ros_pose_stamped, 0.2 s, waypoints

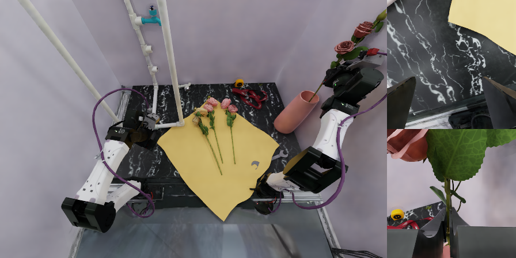R 408 -539 415, 96 -29 6, -28 -95 -10, 3. L 218 277 160, 48 -7 -87, -43 -89 -16, 86. Camera -122 25 852, 51 2 -86, 0 -100 -2
right_pose: {position: {x: 0.4082, y: -0.5393, z: 0.4150}, orientation: {x: 0.674, y: -0.135, z: 0.723, w: 0.068}}
right_gripper: {position: 0.0025}
left_pose: {position: {x: 0.2183, y: 0.2775, z: 0.1597}, orientation: {x: -0.939, y: 0.236, z: -0.250, w: 0.024}}
left_gripper: {position: 0.0862}

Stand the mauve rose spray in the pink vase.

right_pose: {position: {x: 0.4047, y: -0.5341, z: 0.3977}, orientation: {x: 0.664, y: -0.115, z: 0.734, w: 0.086}}
right_gripper: {position: 0.0000}
left_pose: {position: {x: 0.2184, y: 0.2774, z: 0.1598}, orientation: {x: -0.939, y: 0.236, z: -0.250, w: 0.024}}
